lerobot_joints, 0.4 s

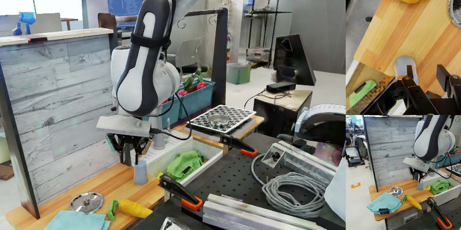R joints 6 46 -2 -117 -10 170 69, 579 50 102, 9 -3 -100, 81 58 6, 36. Camera -7 520 554, 61 -69 -38, -75 -66 0
{"j1.pos": 5.7, "j2.pos": 46.4, "j3.pos": -1.6, "j4.pos": -117.4, "j5.pos": -9.8, "j6.pos": 169.8, "j7.pos": 69.0, "grip.pos": 43}

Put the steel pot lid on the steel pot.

{"j1.pos": 10.8, "j2.pos": 51.2, "j3.pos": -0.3, "j4.pos": -108.2, "j5.pos": -12.9, "j6.pos": 164.1, "j7.pos": 65.8, "grip.pos": 43}
